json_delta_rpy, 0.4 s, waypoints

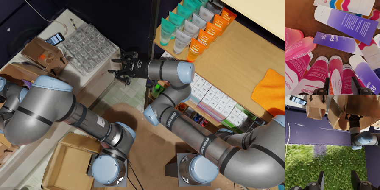R 395 171 581, 24 91 -34, -97 26 0, 47. L 375 686 143, 2 -5 -100, 100 -3 2, 38. Camera -12 64 1463, 31 -1 -95, -1 -100 1

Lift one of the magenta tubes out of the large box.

{"right": {"position": {"x": 0.0, "y": 0.0, "z": -0.1}, "rotation": {"roll": 0.1, "pitch": 0.0, "yaw": 0.0}}, "left": {"position": {"x": -6.3, "y": -0.4, "z": -1.0}, "rotation": {"roll": 0.0, "pitch": -0.5, "yaw": 0.0}, "grip": 0.00}}
